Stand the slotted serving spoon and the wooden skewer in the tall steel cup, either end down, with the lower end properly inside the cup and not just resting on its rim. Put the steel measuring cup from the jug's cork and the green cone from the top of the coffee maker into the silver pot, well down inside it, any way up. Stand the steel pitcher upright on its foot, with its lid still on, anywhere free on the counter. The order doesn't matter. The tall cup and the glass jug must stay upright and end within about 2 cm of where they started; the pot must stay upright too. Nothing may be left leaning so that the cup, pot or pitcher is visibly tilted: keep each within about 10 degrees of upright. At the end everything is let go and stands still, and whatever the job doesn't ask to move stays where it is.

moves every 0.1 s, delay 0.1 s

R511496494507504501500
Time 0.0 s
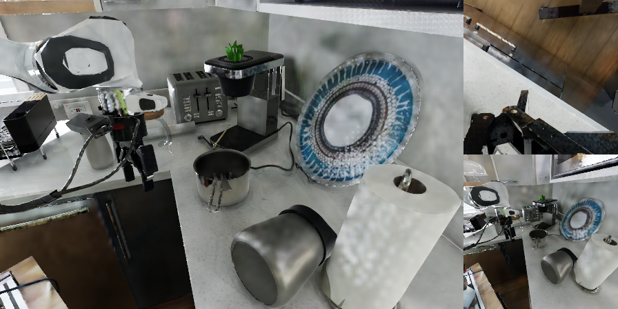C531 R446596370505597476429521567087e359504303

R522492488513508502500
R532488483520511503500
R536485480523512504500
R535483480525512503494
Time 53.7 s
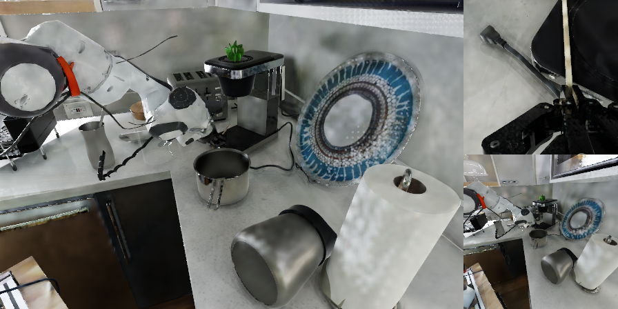C531 R481626472518577562596501471006e407524356

hold
R501485501499498498495
R500470501498496496495
R499455500495490491495
R498446499493486487495
R494443498491483484495
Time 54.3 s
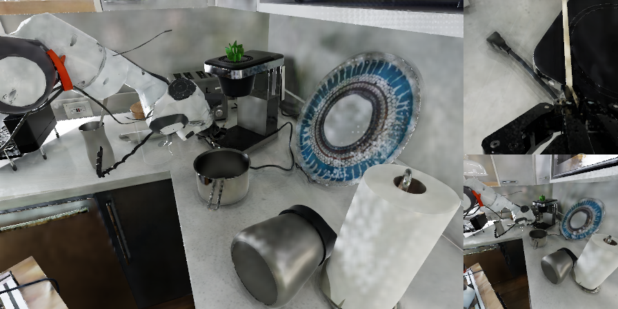C531 R481616473518577561598493479006e404521353

R491444497491482483495
R486447496490482482495
R483450495490481482495
R479452494489481482495
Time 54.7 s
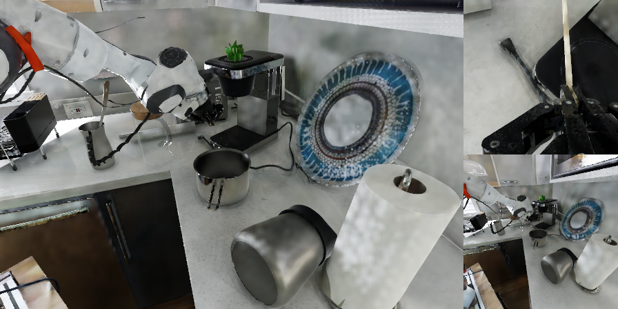C531 R478599472520579557597476499006e398515348

R475452493489480482495
R470452492490479481495
R466452491490479481495
R459453490490478481495
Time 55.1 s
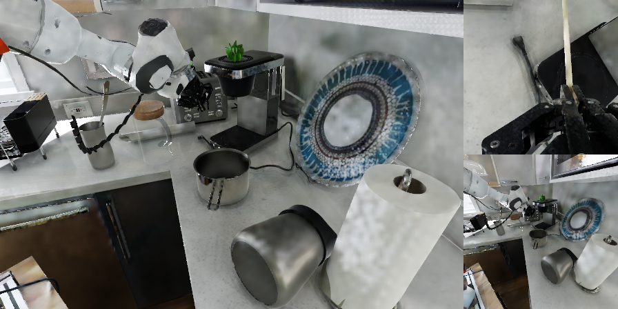C531 R470584470524581553590461520006e390510341

R454454489489478481495
R448455488489478481495
R444456488490478482495
R442457488490477482495
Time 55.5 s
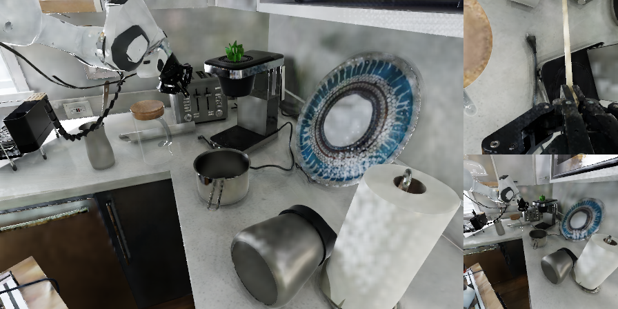C531 R456570467528582549575449542006e382506332

R440459489490477482495
R441461490490477481495
R442463491490477481495
R447468492491478482495
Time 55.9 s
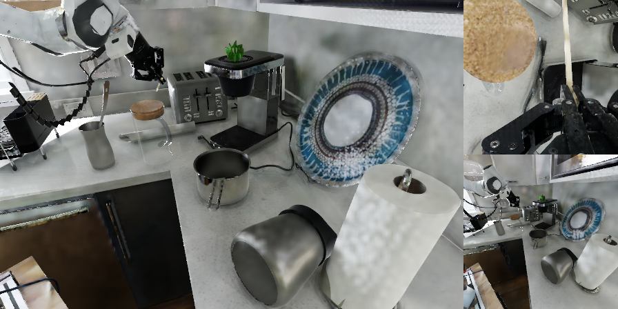C531 R438558463533582547555443561006e374503323

R452472494492479484495
R462478496493483487495
R463481497493482486495
R462481498493481485495
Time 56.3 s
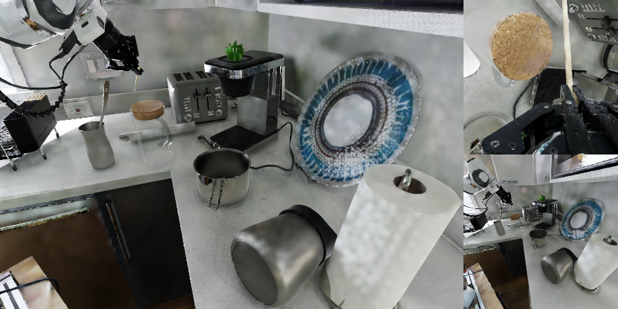C531 R425551459537581546536442573006e369503316

R467485501494484487495
R464484500494483487495
R461483500493481485495
R470486502494484488495
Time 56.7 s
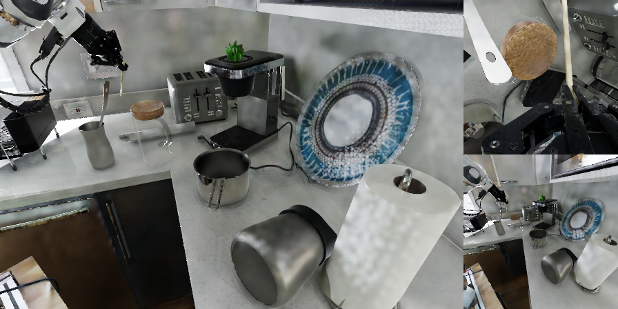C531 R415547457541579546518444581006e366503311

R468485502494482487495
R466485502493480486495
R462484503492478484495
R458484503491477483495
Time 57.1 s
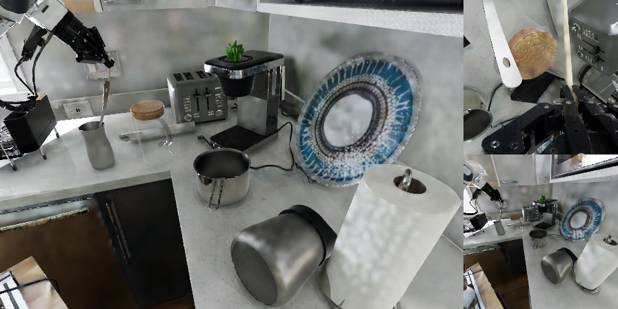C531 R406544456544577547498449586006e363503308

R458484503491476482495
R460485503491476482495
R462486504491476482495
R463487505490476482495
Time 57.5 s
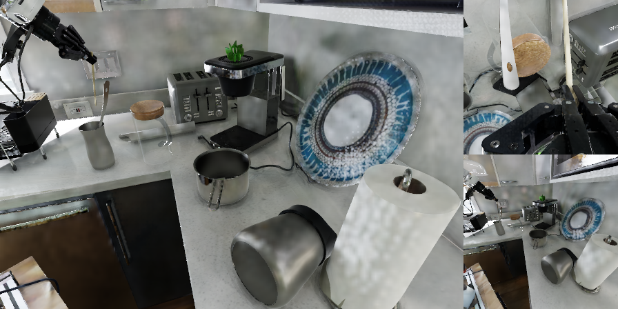C531 R395541455548573549472460587006e362504305

R465488505490475482495
R468489506491476483495
R475491506493481487495
R478493506493483488495
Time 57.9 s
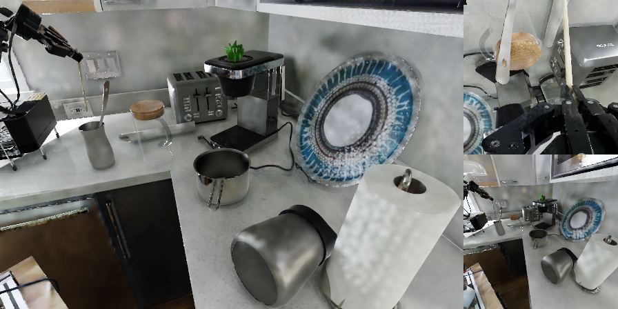C531 R386539455550570552450474583006e361504302

R480494507494483489495
R481495507494484489495
R483495507495486491495
R485497508496487492495
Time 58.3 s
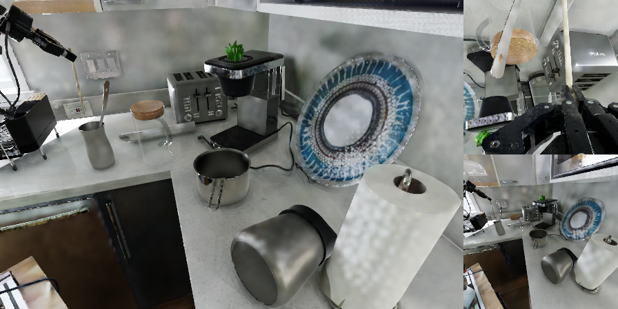C531 R383539454551568553439484578006e361504301

R487499508496487492495
R487501508496486492495
R487501509496486492495
R487499510498488494495
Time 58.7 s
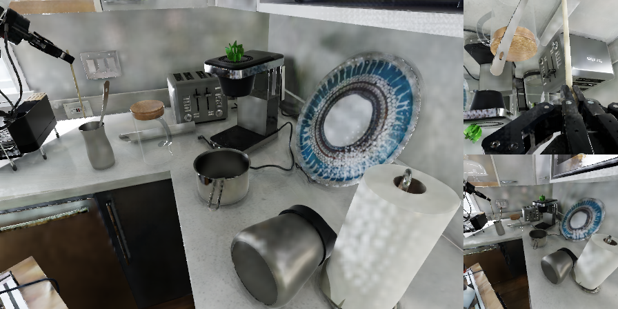C531 R381541454552567553433493574006e360504301

R489496510499490496495
R490494511500491498495
R490493511501492499495
R490493511501493499495
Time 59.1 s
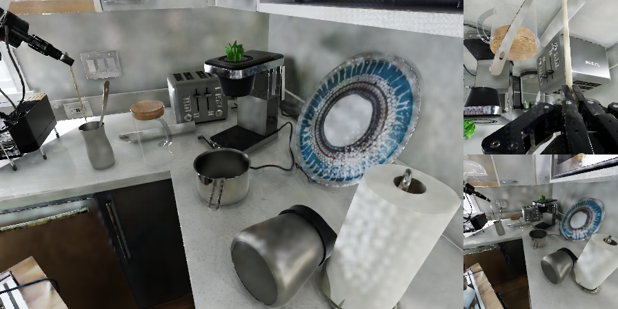C531 R381541454552567554431496572006e361504300

R491494511501493500495
R493495509501495500495
R496496507501496500495
R498498505
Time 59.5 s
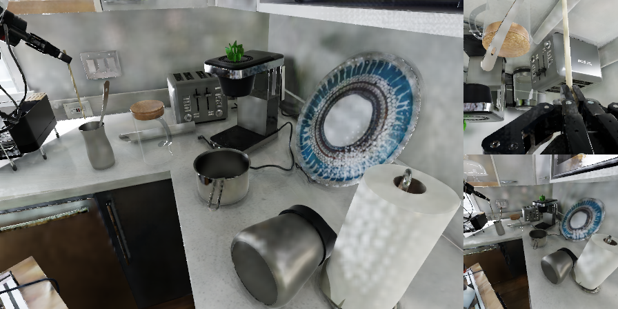C531 R379540455550565557427496568006e361504300

R500500504
R500501503
R500501502
R500501502
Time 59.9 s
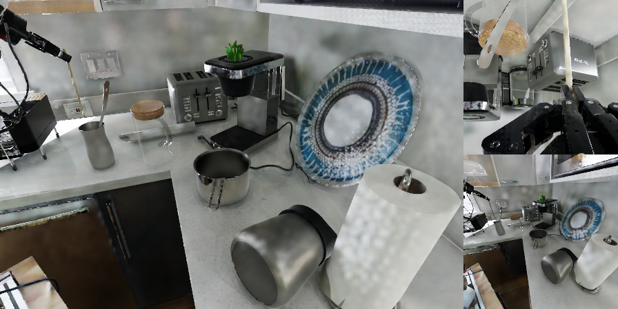C531 R378540456549565558426495567006e361504300

R500501502
hold
hold
hold
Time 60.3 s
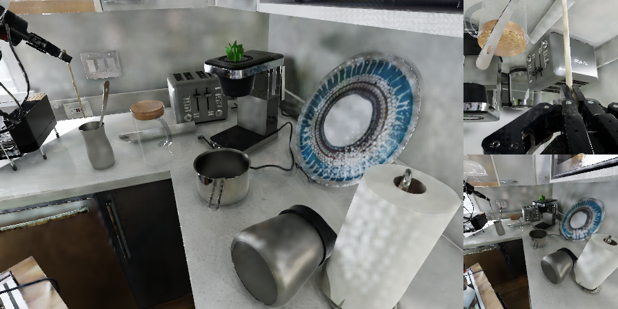C531 R378540456549566558426496567006e361504301

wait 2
R501505503
R503512506
R503521507
R503528506
R502534503
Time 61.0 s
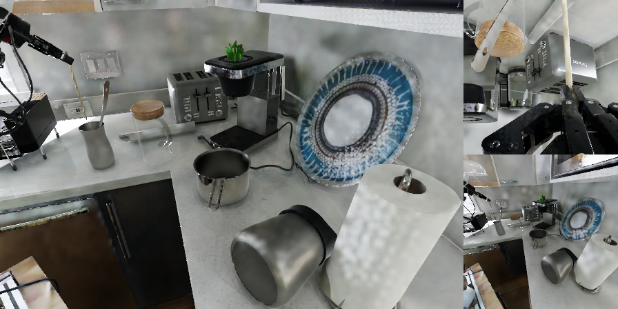C531 R378544458548566558426496567006e362504303

R502537500
R502538497
R501538496
R501538495
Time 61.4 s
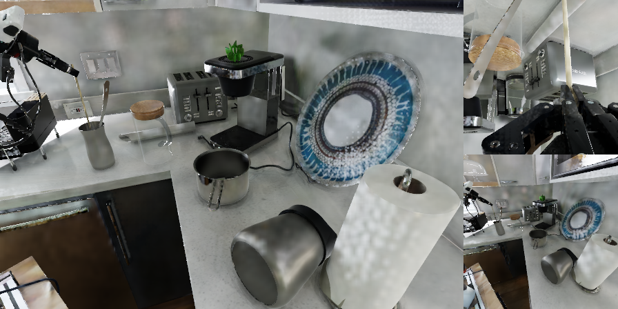C531 R378554460548566558425496566006e362503305

R500538495
R500538496
R500538496
R501536496
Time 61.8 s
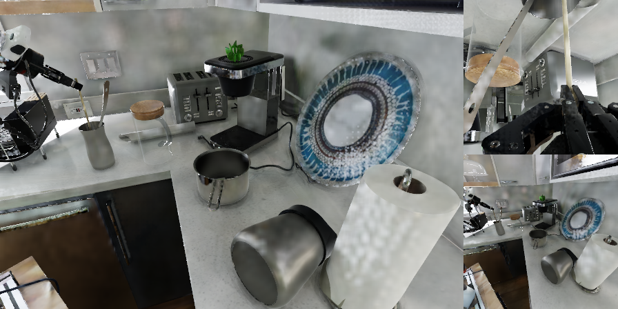C531 R378565460548566558425496566006e362503307

R501532496
R502527496
R502518496
R502514496
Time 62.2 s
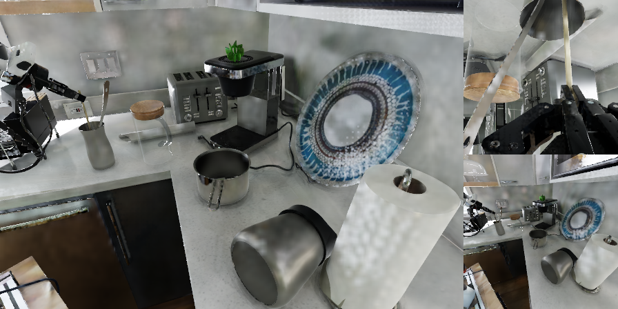C531 R377573460548566558425496566006e362503309

R502512496
R502512496
R502513496
R502513496
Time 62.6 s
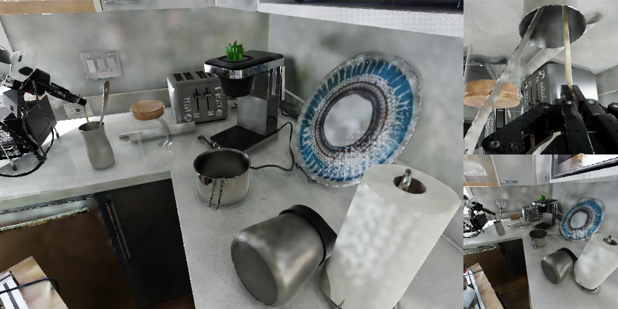C531 R377576460548566558425496566006e362503310

R502513496
R502512496
R503509496
R503506496
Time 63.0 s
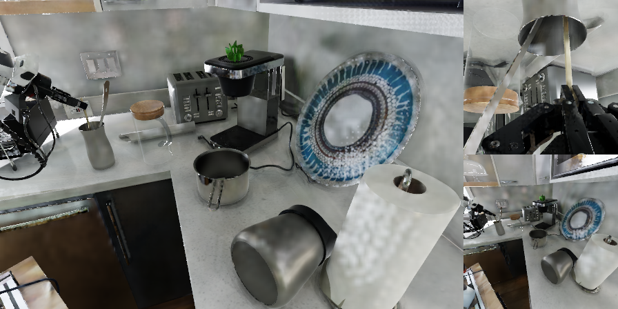C531 R377579460548566558425496566006e362503311

R503504496
R503503496
R503502496
R502502496
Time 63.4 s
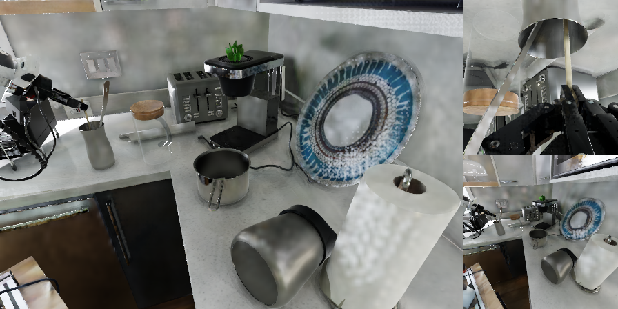C531 R377580460548566558426495567006e361503312

R502500496
R501499497
R501497497
R501497498
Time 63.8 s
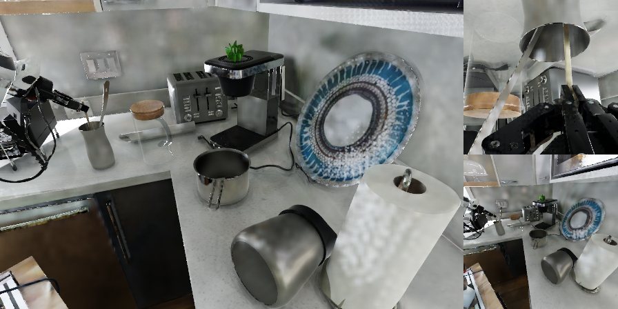C531 R377580459548566558426495568006e361503312

R501497498
R500498499
hold
hold
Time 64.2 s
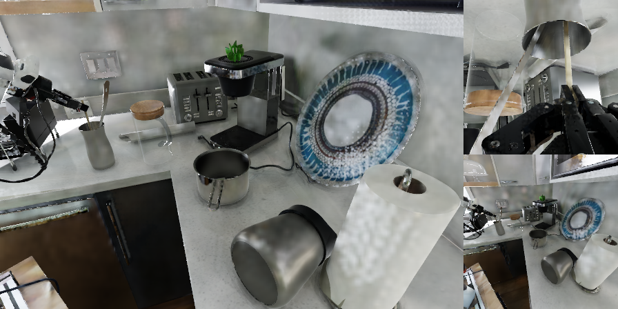C531 R378579459549565558426495568006e360503311

hold
hold
R500501500499500500526
R500501500499500500526
R500501500499500500524
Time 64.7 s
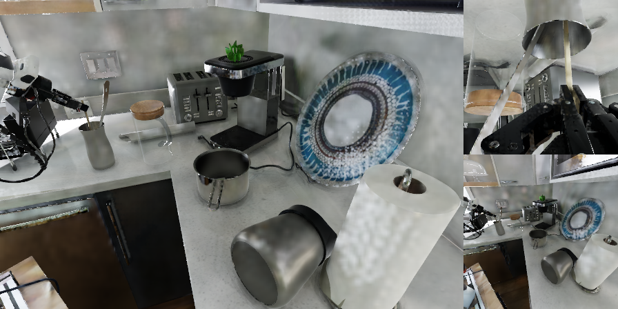C531 R378579459549565558426495568016e360503311

R500501500499500500515
R500501500499500500506
hold
hold
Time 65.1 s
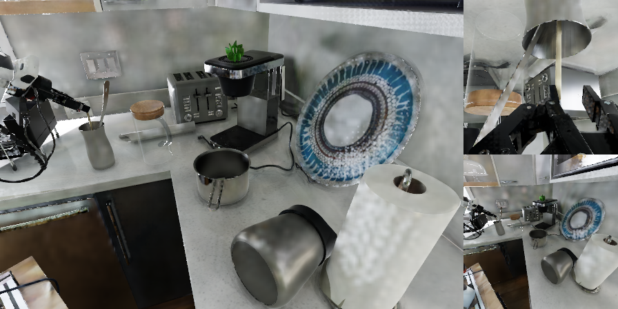C531 R378579459549565558426495567032e360503311

hold
hold
hold
hold
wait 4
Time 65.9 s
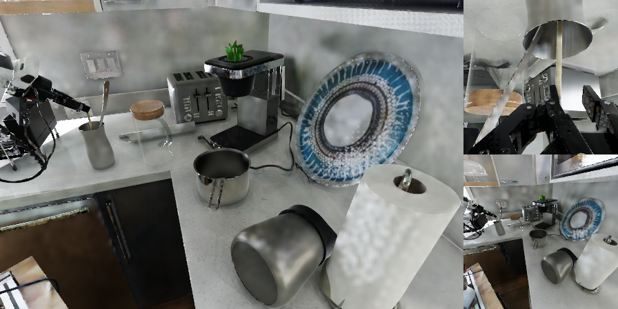C531 R378580458549565558426496568032e360503311

hold
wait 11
R493490492
R485481483
R490467480501501499500
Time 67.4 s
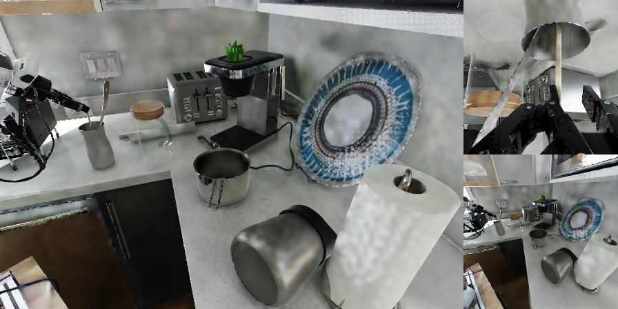C531 R376579458548567557426496568032e360503309

R500456479502502498500
R523446487503503496500
R542441495504504495500
R554440503503505495500
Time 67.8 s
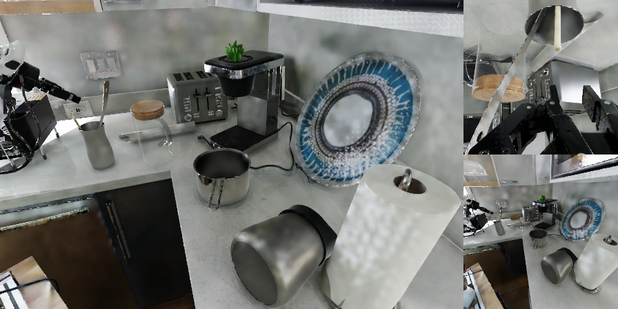C531 R378566455551565557428496569032e359504304

R560442508503505495500
R562444512502505495505
R563446513502505495505
R564451515502504496512
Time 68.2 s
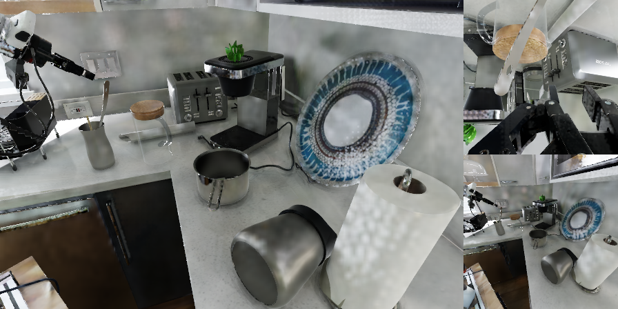C531 R396548457557561555432498573037e361504304

R566455516502504496507
R562465515502503497513
R556472513501503498508
R551478512501502498508
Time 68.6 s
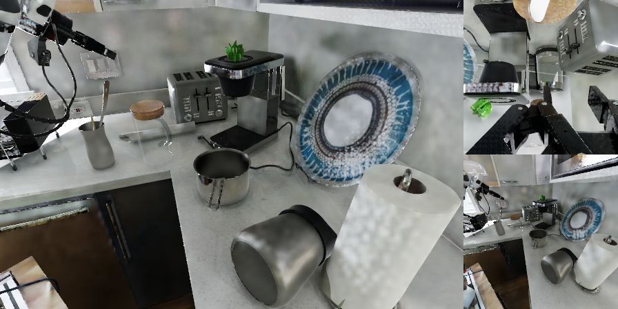C531 R414537460561558553435499576049e363503308

R537484511
R538488509502500498508
R541491508502500498508
R547491506503500498507
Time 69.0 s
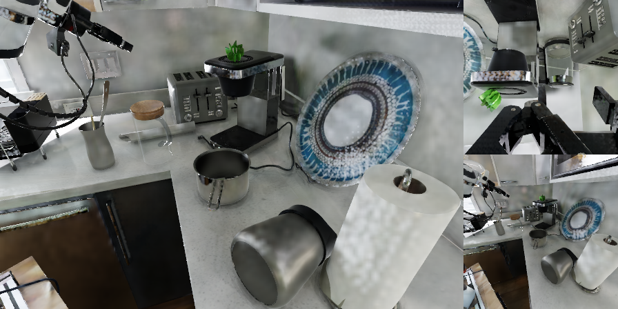C531 R425533462563558552437499577061e366503312

R540492506502499498500
R542494505502499498510
R543496505502499498510
R547497505503499498509
